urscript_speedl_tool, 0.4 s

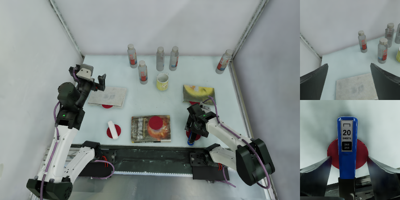R 234 926 321, 12 95 29, 92 -1 -39, 73. L -275 588 492, 23 -4 97, 95 23 -22, 87. Camera 950, -3 86 50, 100 3 0

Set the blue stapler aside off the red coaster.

speedl(in_tool([0.002, -0.003, 0.000, 0.01, 0.00, 0.00]), a=5) # right
rq_move(45) # right
speedl(in_tool([0.000, 0.000, 0.000, 0.00, 0.00, 0.00]), a=5) # left
rq_move(0) # left
